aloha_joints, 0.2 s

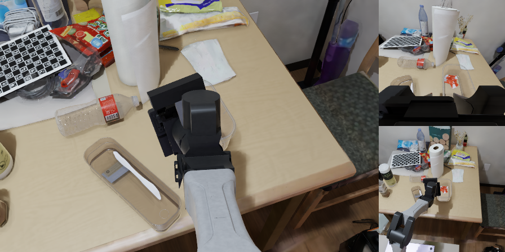R joints -15 117 82 6 -14 -15, 553 -121 136, 88 0 -48, 6 -99 11, 56. Camera 150 2 748, 54 -19 -82, -33 -94 0
[-0.266, 2.046, 1.427, 0.110, -0.236, -0.257, 0.76]

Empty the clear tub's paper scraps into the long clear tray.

[-0.274, 2.111, 1.450, 0.130, -0.247, -0.271, 0.76]
